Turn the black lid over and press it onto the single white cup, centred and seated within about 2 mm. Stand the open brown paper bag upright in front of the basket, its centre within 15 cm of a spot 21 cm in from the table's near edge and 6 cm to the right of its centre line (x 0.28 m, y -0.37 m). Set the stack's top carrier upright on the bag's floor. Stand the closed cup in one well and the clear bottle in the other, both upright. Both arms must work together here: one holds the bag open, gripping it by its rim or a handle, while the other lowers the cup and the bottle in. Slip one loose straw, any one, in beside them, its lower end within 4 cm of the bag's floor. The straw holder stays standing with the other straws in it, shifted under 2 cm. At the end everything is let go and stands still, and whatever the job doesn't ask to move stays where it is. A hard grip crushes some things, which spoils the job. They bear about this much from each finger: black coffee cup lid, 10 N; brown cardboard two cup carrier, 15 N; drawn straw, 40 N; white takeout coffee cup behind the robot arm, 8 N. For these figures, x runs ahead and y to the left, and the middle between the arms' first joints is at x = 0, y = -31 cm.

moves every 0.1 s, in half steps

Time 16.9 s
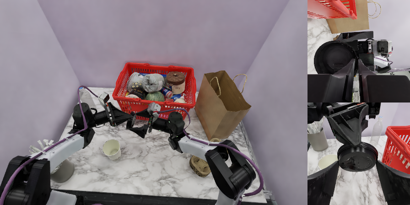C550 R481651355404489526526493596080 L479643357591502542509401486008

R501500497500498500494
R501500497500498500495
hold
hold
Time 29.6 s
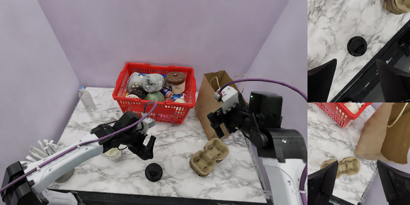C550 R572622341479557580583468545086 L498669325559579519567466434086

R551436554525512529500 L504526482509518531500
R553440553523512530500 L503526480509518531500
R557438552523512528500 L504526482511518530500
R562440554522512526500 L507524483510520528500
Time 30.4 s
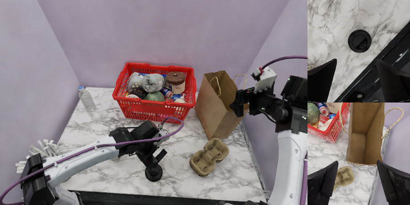C550 R594615354483547587596486526086 L502675319543589517559487420086

R553462547519508510500 L507526491507514519500
R569460556520510510500 L518530490509518520500
R555466548519508506500 L516524492506514517500
R550476552516506503500 L515534488506514517500
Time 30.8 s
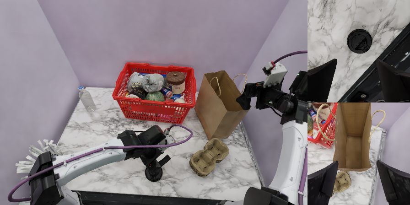C550 R602614360486544589598491520086 L504678317538591517553493416086

R548478557516504503500 L514542486504514518500
R558476567517506500500 L517552483504516518500
R551492573515506501500 L512564485502512516500
R536502570515504499500 L504564492500508513500
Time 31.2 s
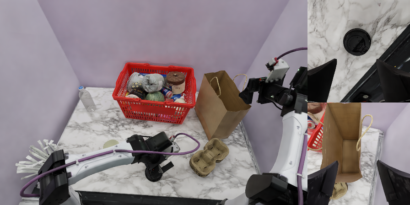C550 R610617370488544589598495516086 L507685314532593515547498412086

R523498564515502499500 L495562498501504510500
R519488553516502497500 L488560496500504511500
R512486545515502495500 L487550494500502511500
R503486539515500495500 L492536494499502509500
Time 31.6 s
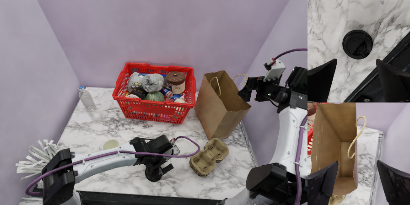C550 R613621376488543589599497515086 L507690314531594515547499412086

R496484536514500493500 L494526496500502506500
R497488533513500493500 L492524494500502506500
R498496530509500495500 L490524495498502507500
R500502530508500497500 L489524493499502509500
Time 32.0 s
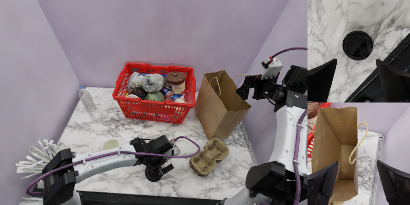C550 R612621378487542590599495516086 L507691314531594515546499411086

R501504527508502497500 L489522493498502507500
R499500528509500497500 L492516494
R500496523509500497500 L495508498
R500498519508500497500
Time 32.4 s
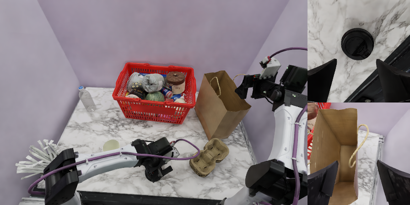C550 R611621380487541590599495516086 L505693313528595514546500411086

R500502517506502498500
R501500515506502498500
R501498515508502497500
R501498515507500495500
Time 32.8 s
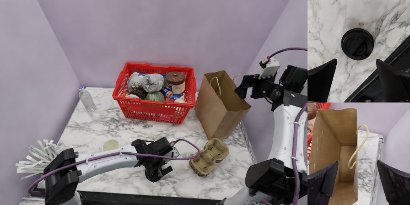C550 R612622381487541590599495516086 L505693313528595514545500411086

R500496511505500496500
R500490506505500496500
R501492504
R503494501
